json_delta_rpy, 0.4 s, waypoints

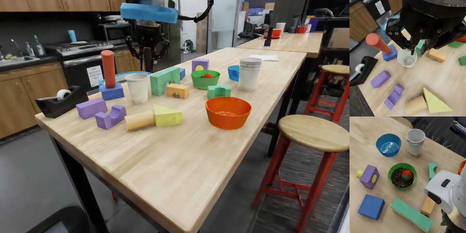R 653 94 118, 11 9 -99, -63 -76 -14, 29. Camera 151 420 262, 66 -57 -49, -67 -74 -4

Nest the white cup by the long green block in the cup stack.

{"arm": {"position": {"x": -1.0, "y": 1.8, "z": -34.3}, "rotation": {"roll": 1.3, "pitch": 1.2, "yaw": -1.0}, "grip": 0.32}}
